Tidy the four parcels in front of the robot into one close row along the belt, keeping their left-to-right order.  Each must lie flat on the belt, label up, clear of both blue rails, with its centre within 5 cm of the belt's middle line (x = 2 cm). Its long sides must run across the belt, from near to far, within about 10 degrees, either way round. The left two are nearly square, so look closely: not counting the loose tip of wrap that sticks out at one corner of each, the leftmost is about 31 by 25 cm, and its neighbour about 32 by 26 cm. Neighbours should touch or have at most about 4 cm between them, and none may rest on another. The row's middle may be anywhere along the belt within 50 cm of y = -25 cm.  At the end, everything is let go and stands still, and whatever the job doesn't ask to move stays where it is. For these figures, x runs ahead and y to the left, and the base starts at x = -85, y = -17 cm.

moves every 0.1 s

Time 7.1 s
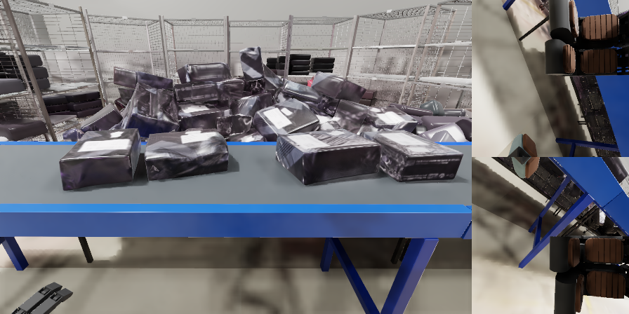C524 R605637308499563578400501499144e600632230 L398636313505583556499444583147e425633233 E500524

R501494501499498500500 L501494501498500500500 B500500499
R501489501497497501500 L501488501497499500500
R501487501498497502500 L500486501497499501500e499499483
R501487501498496502500e500498483 L501486502497500501500e495499478
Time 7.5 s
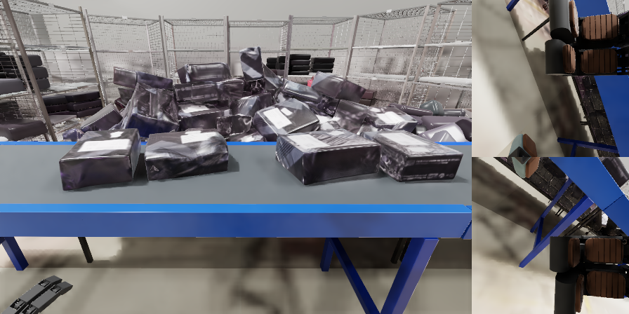C524 R605632309496565576400501494144e603632230 L398631314504585552499448585147e425633230 E500524

R501487501497496502500e498498481 L503487501497500501500
R502489499497497502500 L501486501497500501500
R500487501498497502500 L500485501497500501500e492499483
R501487501498497502500 L501486502497499501500e490499478
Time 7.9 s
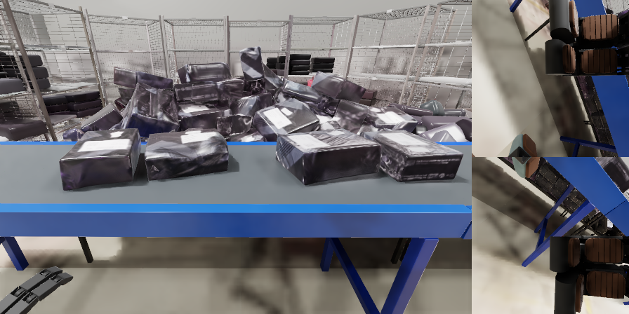C524 R606626309491568573401499489144e604631225 L399625315503588547499453588147e423633225 E500524

R500492501499498502500 L503492500
R501492501498498501500 L501491500498500501500
R501489501497496501500e503499493 L501487501497500500500
R501487501498496502500e503498493 L501485502497499501500e486499484
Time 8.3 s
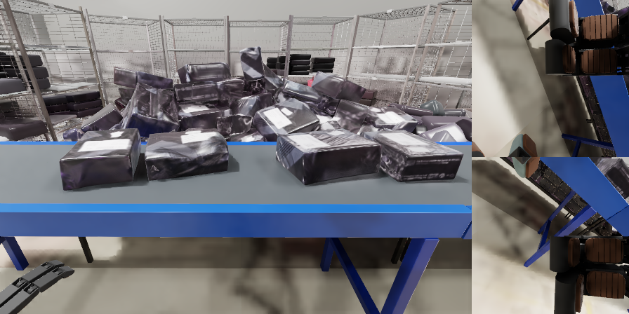C524 R606621310487570570401497484144e606631223 L400621315503590544499456590147e420632222 E500524

R502488500497497502500 L501486502497499501500e482499481
R501487501498497502500 L503487500496501501500
R501487501498496502500 L501486501496500501500
R501487501497496502500 L501486502497500501500
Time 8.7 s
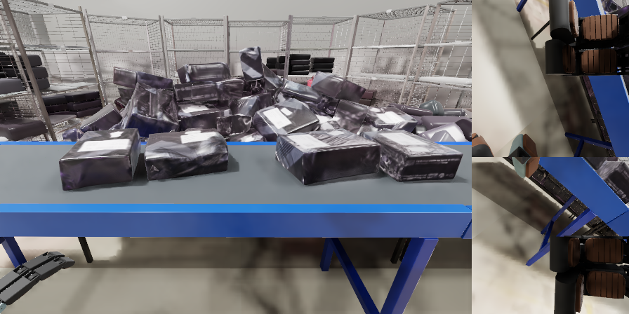C524 R607615310483573566402496480144e608630223 L400615315503593538499462593147e413632216 E500524

R501487501498497502500 L501486502497500501500
R500492501499498502500 L501490501e481498487
R500492501498497501500 L501490501499499502500e478497485
R501489501497496501500 L503488500497500501500
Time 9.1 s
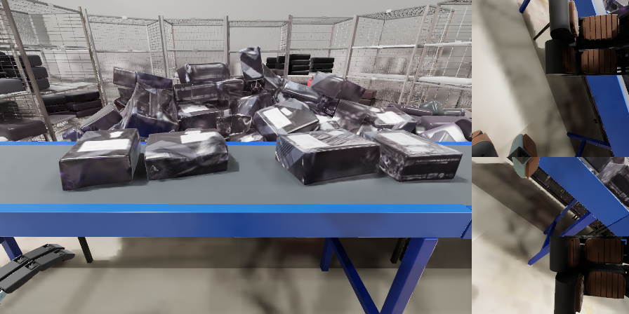C524 R608611311480575563403494475144e609630223 L401610316502594534499466594147e405632213 E500525

R501487501498497502500 L502486501497500501500
R501487502498497502500 L501486501497500501500
R501487502498496502500 L501486501497500501500e475501505
R501487502498496502500 L501486502497500502500e487492506
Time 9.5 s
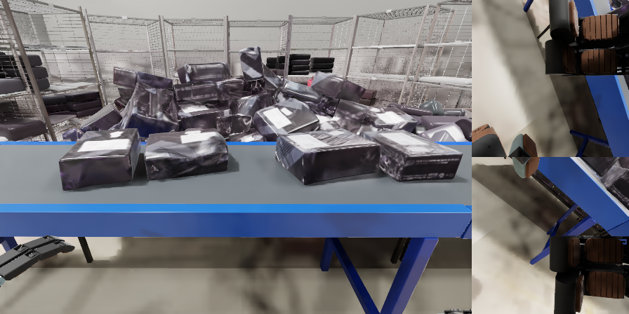C524 R608606311476577560404493471144e609630224 L401605316502596529498471596147e397632214 E500525

R501487502497496502500 L501485503497500502500
R501485501497496502500 L502482502497500500500
R501490500498498501500 L502488501
R501490500498498501500 L502488501498500501500
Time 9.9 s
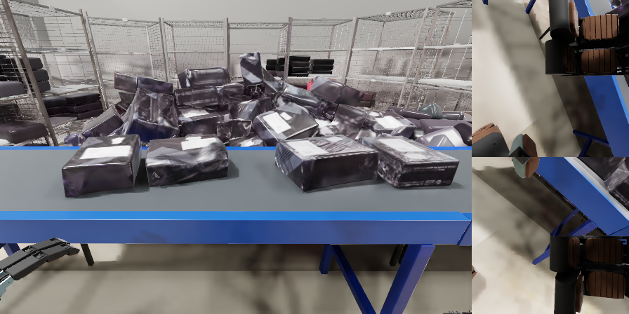C525 R609607312472578556406490467144e613628222 L402606318500597524500476597147e396631217 E500524

R501487501498497502500 L501485501497499501500
R502485501497496501500 L501481502498499500500e497471494
R501485501497496501500 L501481502498499500500e487468484
R501485501497497501500 L504485500496501501500
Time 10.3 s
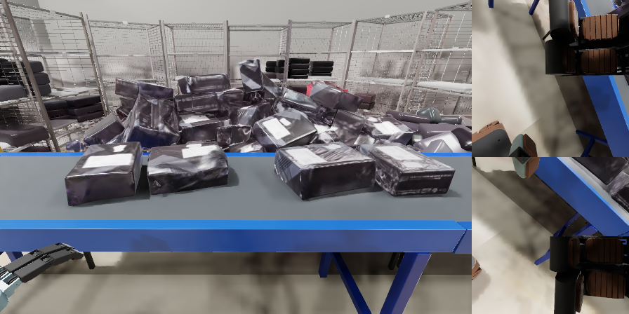C524 R606607316468579551408488462144e615623222 L399607320499598520498480598147e396629221 E500524

R501485501497497501500 L502483502496500500500e492471494
R502485501497496501500 L502483502496500500500e514491531
R502485501496496502500 L503483501497500501500
R501490501498498502500e503483494 L500484504e513488514
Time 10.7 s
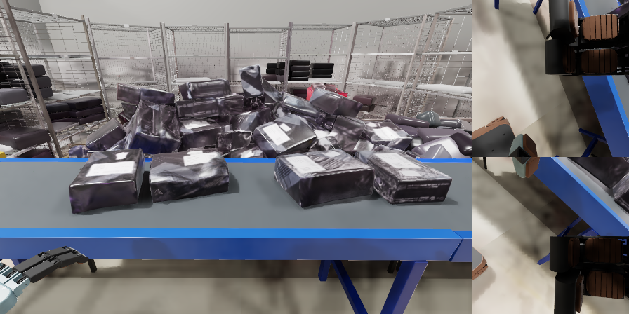C525 R609615316464581546411485457144e623626221 L402614318498599514497485599147e404636227 E500524

R500489501498498501500e504479493 L501487501498500500500e497482497
R501488501497497501500 L502486501497500500500e493477493
R501484501497496501500 L502482502497500501500e494471491
R501485500497496501500 L503483501496500501500
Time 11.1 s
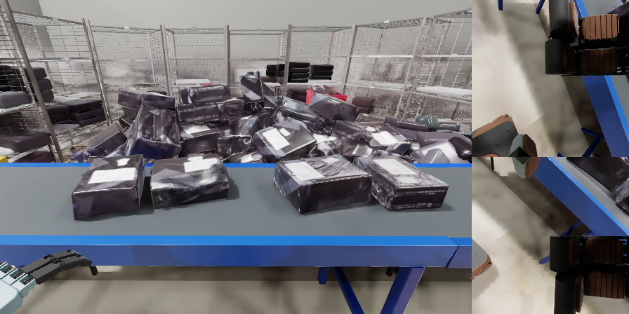C524 R608617317461582542413483453144e625624219 L402617320498600509498491600147e401636228 E500524

R502485501497496501500 L502483501497500501500e493471491
R502485501497496501500 L502481503498499500500e485470482
R501484501497497501500 L504485500496500501500
R501485501497497501500 L503483501496500500500e491472494
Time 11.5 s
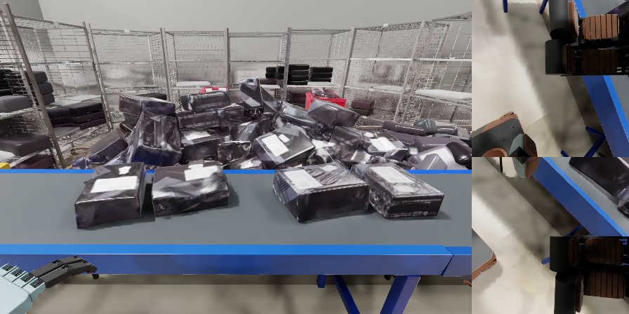C524 R609620316459583537416481450144e629620215 L402621319497600504498496600147e401635226 E500524

R501490500498498501500 L501486502e488482494
R501490500498498501500 L502489500498501501500
R500488501497496502500 L502485502498500501500
R502485501497496501500 L502483501497500501500
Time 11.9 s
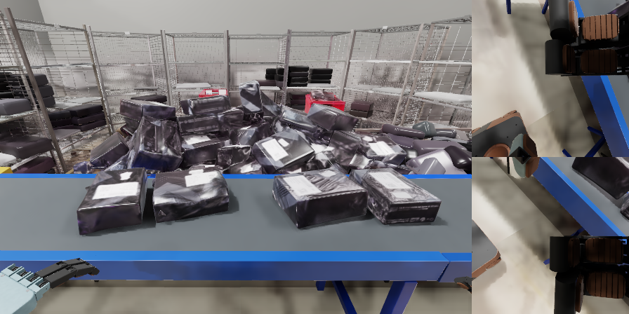C524 R611624316456584532418478447144e634617214 L404624321496600500498500600147e399635227 E500524

R502484501497497501500e506468493 L502483501497500500500e490473495
R501485501497497501500e505469494 L502483502497500500500e487473494
R501485501497497502500 L503484501496500501500
R502485500497496501500 L503483502497500501500
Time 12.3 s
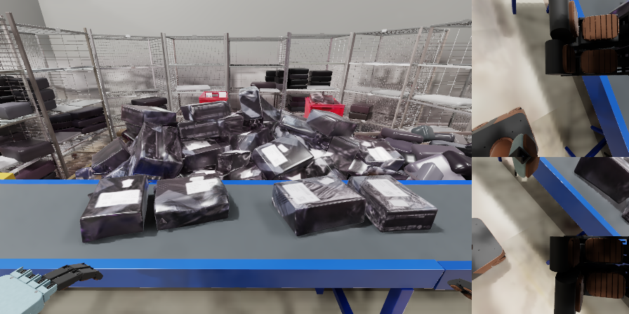C524 R617628318453584526422474443144e644615213 L410628320496600494496506600147e403635225 E500524

R502484500497496501500 L502482502497500501500
R501490500498498501500 L502487501
R501489501498498501500 L502487501498500500500e496485503
R500488501497497501500 L502485502497500500500e489480499
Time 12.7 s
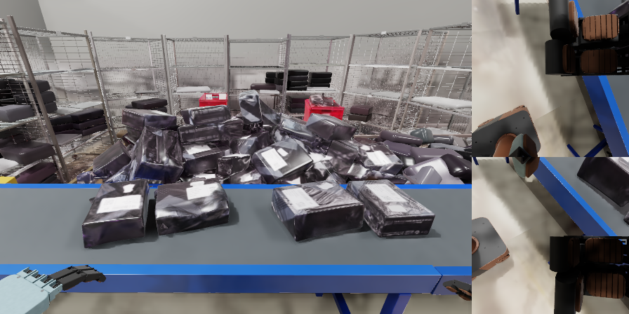C524 R610628314451585521425472440144e640610209 L403628318496599489496511599147e395634225 E500524

R501484501497497501500 L503483501497501501500
R501485501497496501500 L502483502497500500500
R502485501497496501500 L502483502497500500500
R502485501497497501500 L503483502497500501500
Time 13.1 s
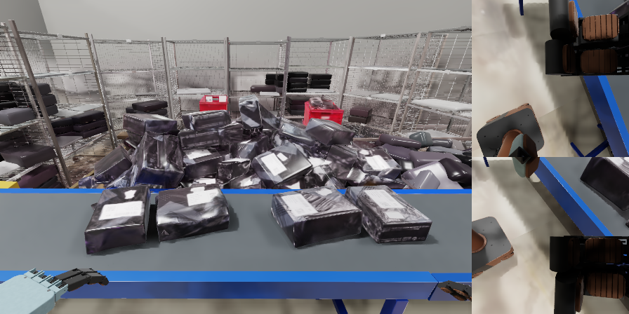C524 R613632316450585515429469437144e647607211 L406631318495599484495516599146e396635226 E500524

R501484501497497501500 L503483502497500501500
R501484501497496501500 L503482502497500500500e491478503
R501489500499498501500 L502487502e492487504
R500496499 L500494501
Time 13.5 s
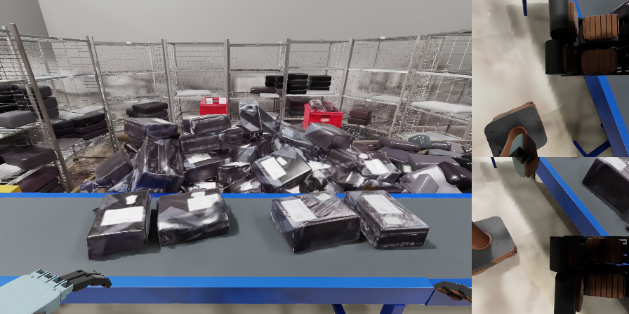C524 R615632322449585511432467435144e651603217 L408632323495598480495520598146e395634233 E500524

L501498500
L501498500
L501498500
hold
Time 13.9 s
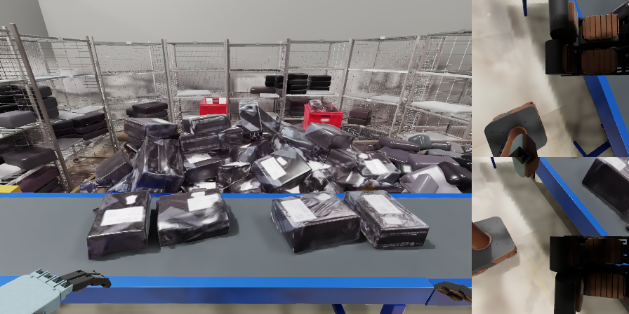C524 R615632322449585511432467435144e651603216 L408632323495598480495520598146e396634233 E500524

hold
Le496499499
Le495499498
Le495499498
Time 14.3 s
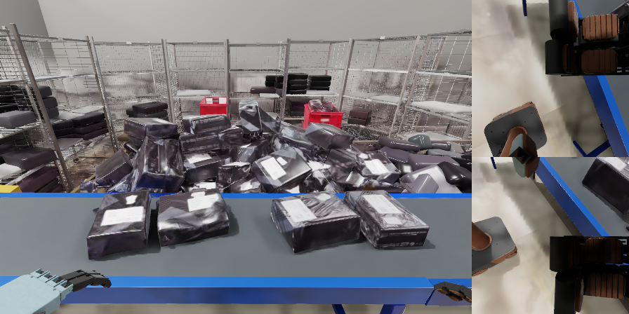C524 R615632322448585511432467435144e651604216 L408632323495598480495520598146e397634233 E500527

E500621
E500621
E500578
E500521
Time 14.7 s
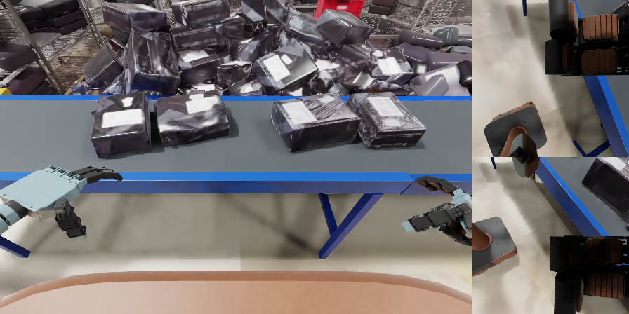C548 R614626320448585510432467434144e651597215 L407626319495598480494520598146e397628229 E500548

hold
hold
B505499500
B510498500
B515498500
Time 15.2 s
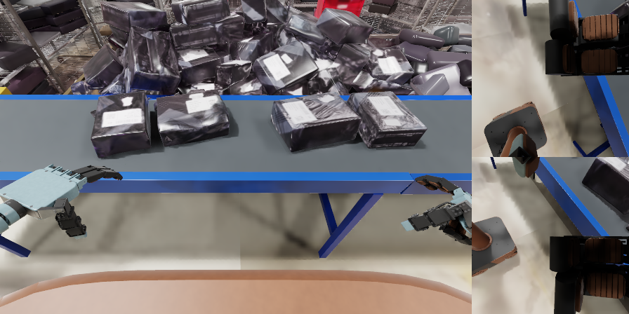C549 R614626320448585510432467434144e651597215 L407626320495598480494520598146e397628230 E500549

B518497500
B519496500
B519496500
B519496500
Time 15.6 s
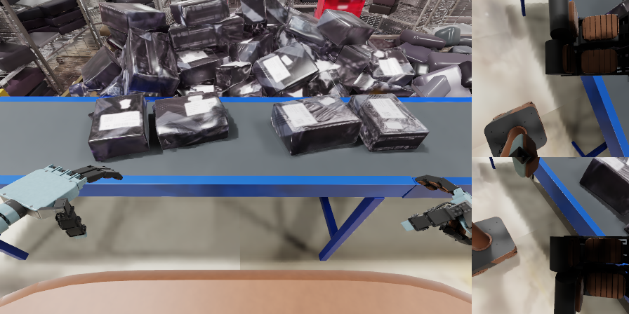C549 R612629317448585511431467435144e648600211 L405629319495598480495520598146e394631229 E500549

B519496500
B519496500
B519496500
B518496500
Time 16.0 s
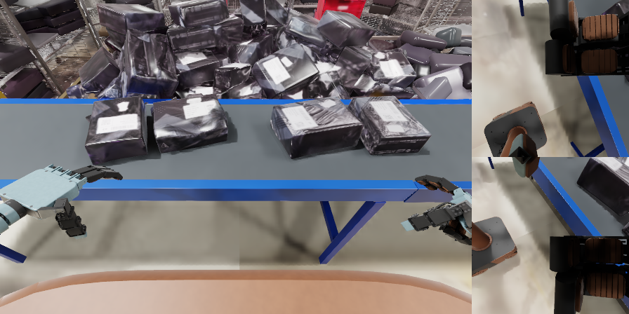C549 R614630315448585511431467435144e649601209 L407629318495598480496520598146e396632228 E500549

B518496500
B518496500
B519496500
B519496500
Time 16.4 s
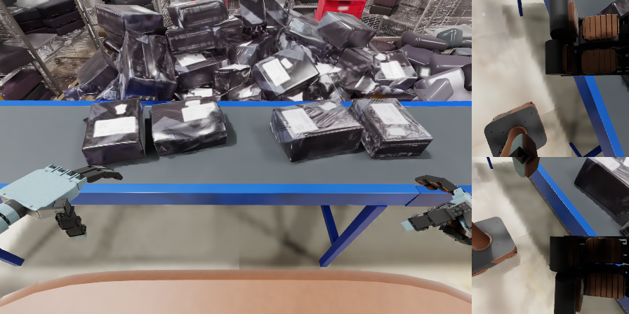C548 R615629318448585511431467435144e650600212 L408628320495598480495520598146e397630230 E500549

B519496500
B519496500
B519496499
B519496500
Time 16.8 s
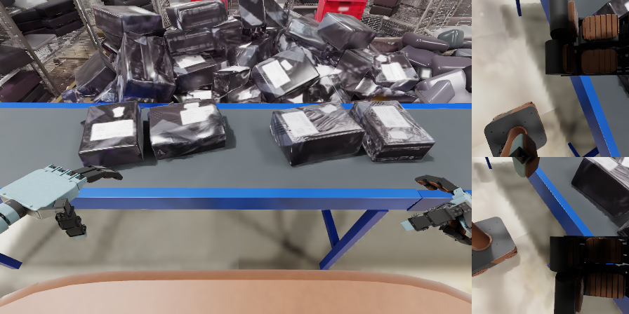C548 R613627318448585510432467434144e650599212 L406627318495598480494520598146e396629228 E500549

B519496500
B519496500
B519496500
B518496500
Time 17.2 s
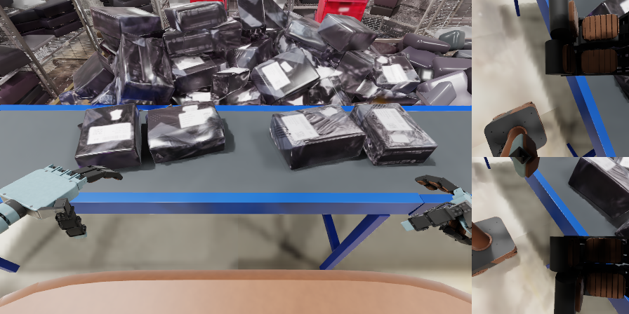C548 R614629315448585511431467436144e649600209 L406629318495598480496520598146e395631228 E500549

B518496500
B518496500
B519496500
B519496500
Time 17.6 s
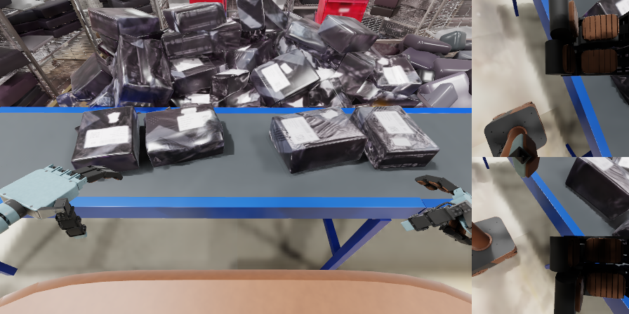C548 R618626313449585512431467436144e652597207 L411626317495598480497520598146e399628228 E500549

B519496500
B519496499
B519496500
B519496500
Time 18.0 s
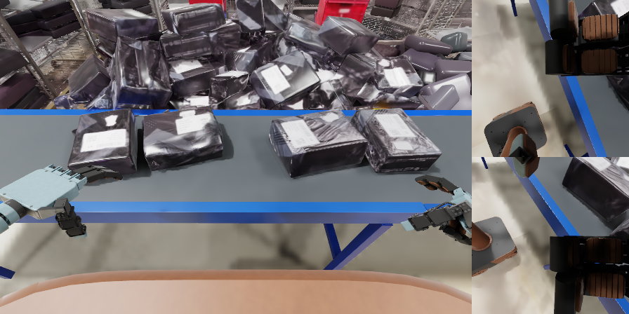C548 R614632315448585511431467436144e649603209 L407631318495598480496520598146e396634229 E500549

B519496500
B519496500
B519496500
B519496500
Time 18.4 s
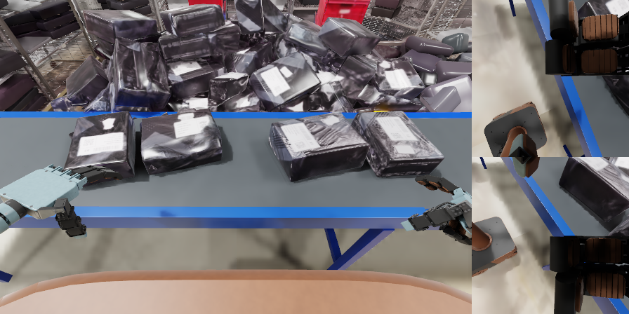C548 R613630312449585512431467436144e648601206 L406630317495598480497520598146e394632227 E500549

B518496500
B518496500
B518496499
B519496499
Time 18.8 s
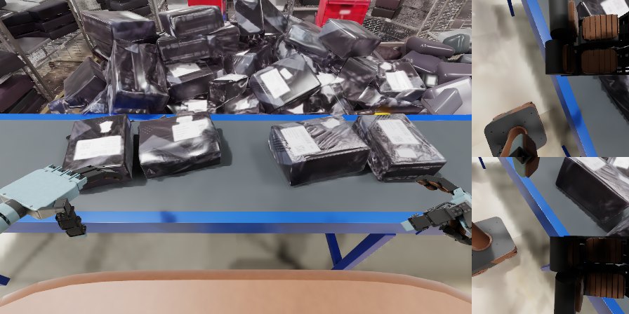C548 R614630318448585511431467435144e649601212 L407630320495598480496520598146e396632230 E500549

B519496500
B519496500
B519496500
B519496500
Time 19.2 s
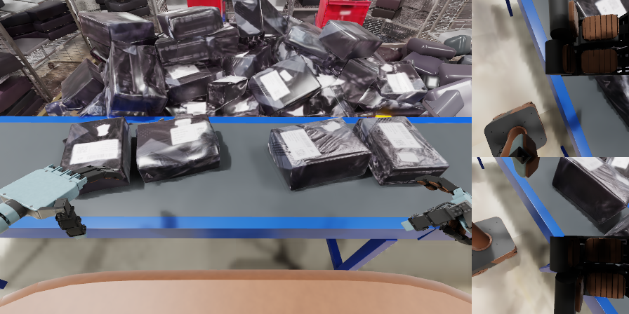C548 R615627317448585511431467435144e650598211 L408627319495598480496520598146e396629230 E500549

B519496500
B519496500
B519496500
B519496500
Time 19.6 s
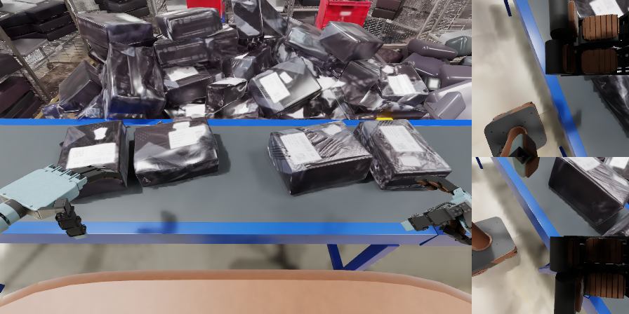C549 R614630316448585511432467435144e651601211 L407630317495598480495520598146e397632227 E500549

B518496500
B518496500
B518496500
B519496500
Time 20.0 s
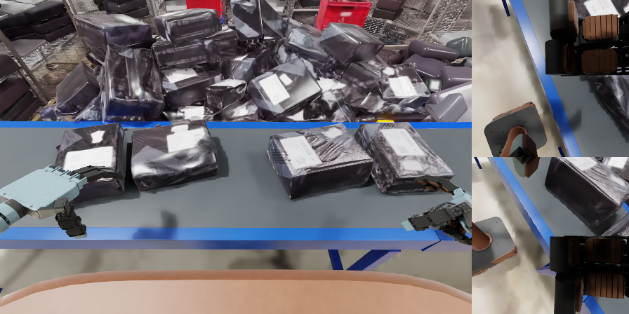C549 R614630319448585510433467434144e651601214 L407629317495598480494520598146e397631227 E500549

B519496500
B519496500
B519496500
B519496500
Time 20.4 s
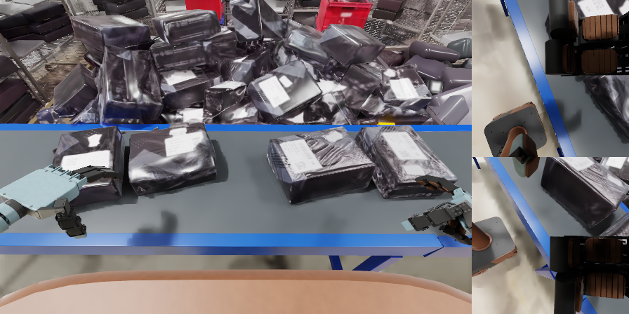C549 R618632313448585511431467435144e654603207 L411632315495598480496520598146e400634226 E500549

B519496500
B519496500
B519496500
B519496500
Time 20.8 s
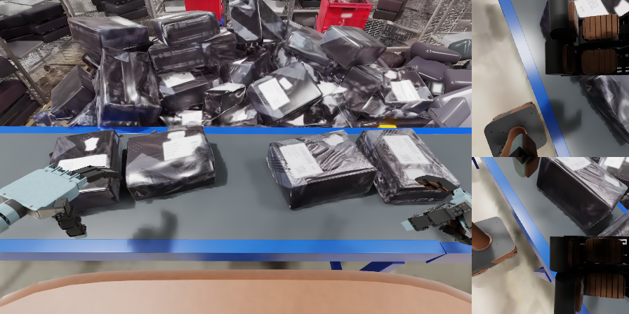C549 R610628321448585510432467435144e647599216 L403628321495598480494520598146e393630232 E500549

B519496499
B519496500
B518496500
B518496500
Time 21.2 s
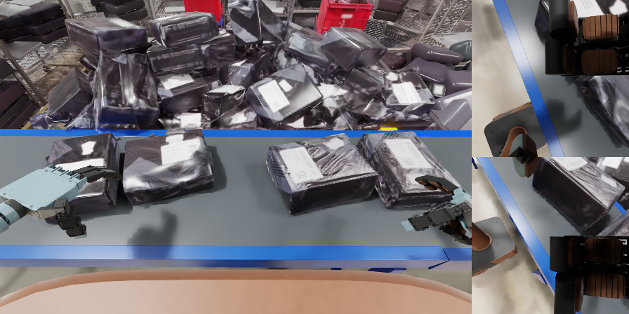C549 R615629318448585511431467435144e651600212 L408629320495598480496520598146e397631231 E500549

B518496500
B519496500
B519496500
B519496500
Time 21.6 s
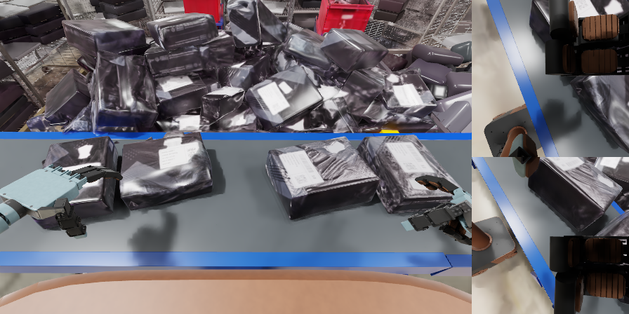C549 R612631318448585511432467435144e648602212 L405631320495598480495520598146e394633230 E500549

B519496500
B519496500
B519496500
B519496500
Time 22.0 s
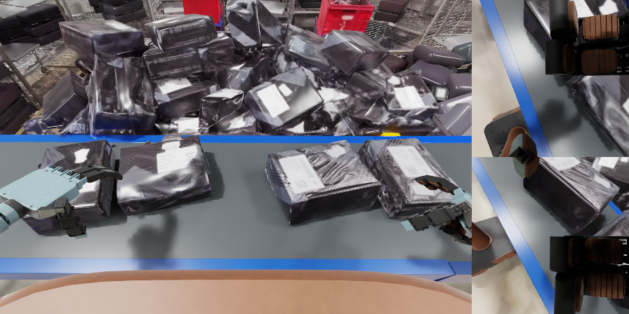C549 R611630315448585511431467436144e646601209 L404629319495598480496520598146e392632229 E500549

B519496500
B519496500
B518496500
B518496499
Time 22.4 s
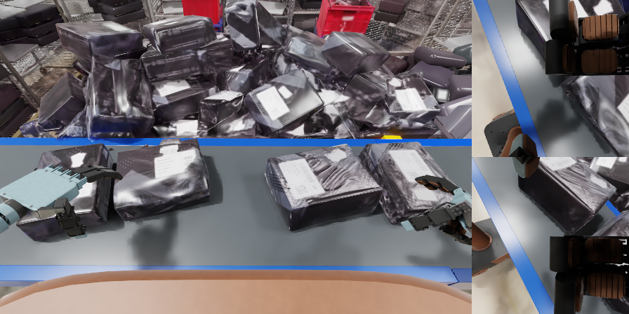C549 R613629316448585511432467435144e649600210 L406628318495598480495520598146e395630228 E500549

B518496499
B519496500
B519496500
B519496500
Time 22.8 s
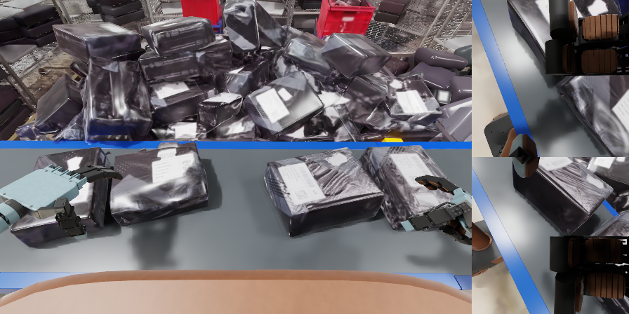C549 R612629315448585511431467435144e648601209 L405629317495598480496520598146e394631227 E500549

B519496500
B519496500
B519496500
B519496500
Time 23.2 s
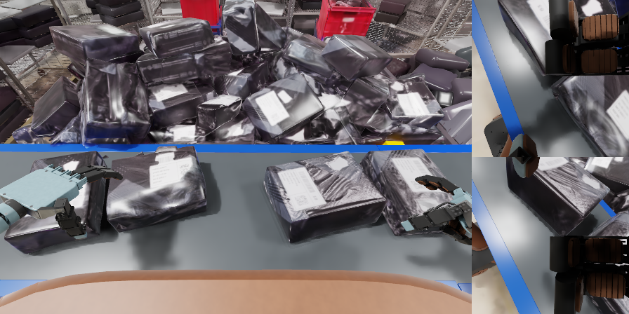C548 R614629317448585511431467436144e649600211 L407629320495598480496520598146e395631230 E500549

B519496500
B519496500
B519496500
B518496500
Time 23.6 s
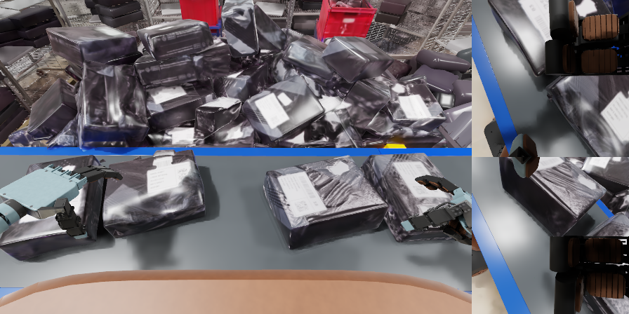C547 R615626318448585511432467435144e651597212 L408625320495598480495520598146e398627230 E500549

B518496500
B518496500
B519496500
B519496500
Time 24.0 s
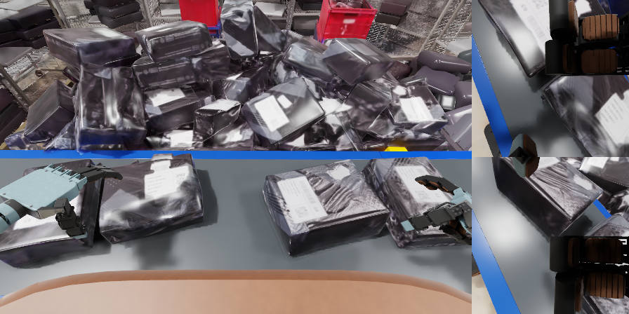C548 R618628318448585511431467435144e653599212 L410627321495598480496520598146e399630231 E500549

B519496500
B519496499
B519496500
B514497500
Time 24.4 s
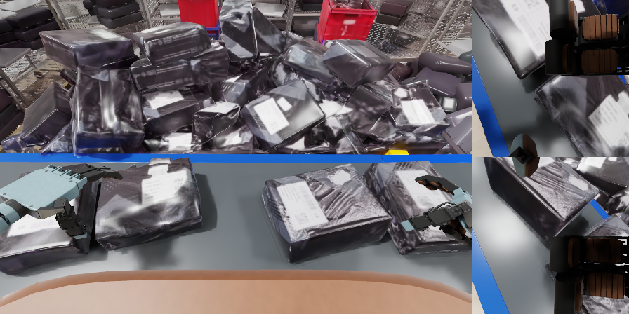C548 R613628314448585511431467435144e649600208 L406628316495598480495520598146e395630226 E500549

B509498500
hold
hold
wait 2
R501499502e501499503
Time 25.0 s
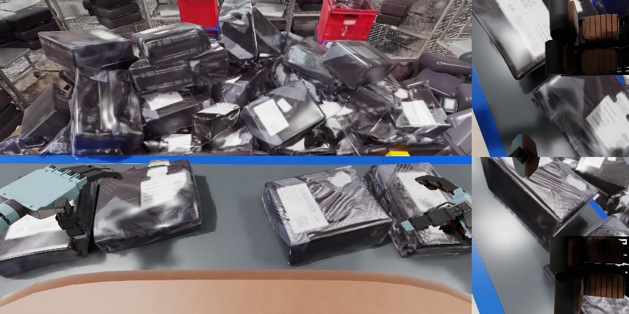C549 R613629315448585511431466436144e648601209 L406629318495598480496520598146e394631228 E500549

R501498508498500500500e501503509
R500497515497499499500e499509518
R498494521497498500500e498512525
R496492525497497499500e498513532
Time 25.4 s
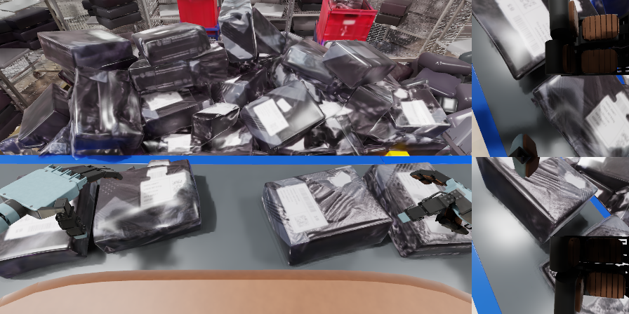C549 R613629320449586506432464437144e648604215 L406629318495598480496520598146e394631228 E500549

R492488527496496498500e497513538
R488486527495494498500e497510543
R484482526496491498500e498506543
R483480523497490497500e498502541
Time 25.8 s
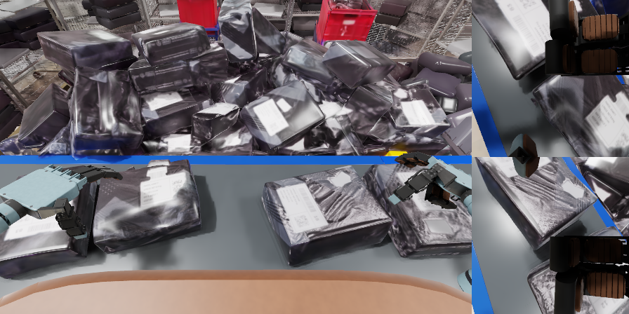C549 R609625330453588494436462433144e647608232 L406629318495598480496520598146e394631228 E500549

R482480519498490496500e498499538
R484482514498490496500e498496533
R488485510498492497500e499496525
R493489506499495498500e499497515
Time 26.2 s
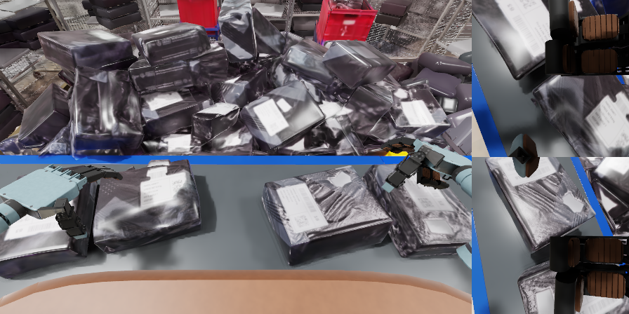C549 R602618337461590483444462426144e646607246 L405629318495598480496520598146e394631228 E500549

R497494503e499498506
R500498501
hold
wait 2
R499502501e499500502
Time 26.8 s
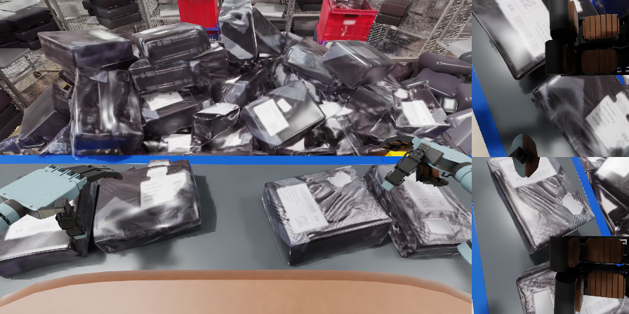C549 R602617337461591483445462426144e646607248 L406629318495598480496520598146e394631228 E500549

R495509505497498498500e496500509
R492516509492495495500e493499520
R488520513490493494500e491497528
R485521516488492494500e489494533
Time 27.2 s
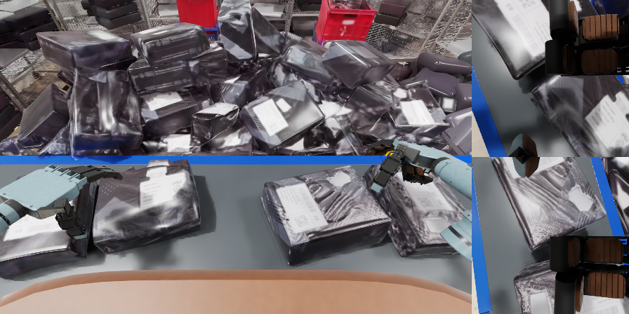C549 R598625341470590468448457426144e643606257 L406629318495598480496520598146e394631228 E500549

R484521518487490492500e487491538
R483516519487488492500e485487540
R484511519486488492500e484482541
R486504519487488492500e484477541
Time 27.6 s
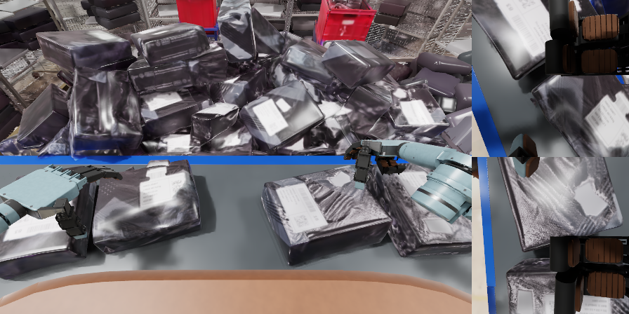C549 R591633348489583445455447428144e637600273 L405629318495598480496520598146e394631228 E500549

R487497518489489492500e484474538
R489491516491490493500e485473533
R492488513492491494500e486474528
R494487511494493496500e488476522
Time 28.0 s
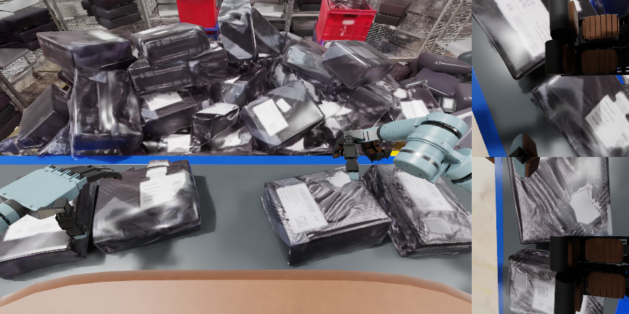C549 R587630354506575434460441430143e631590286 L405629318495598480496520598146e394631228 E500549

R495488509496495497500e491481516
R498492505498497498500e494488509
R499496502e498495503
hold
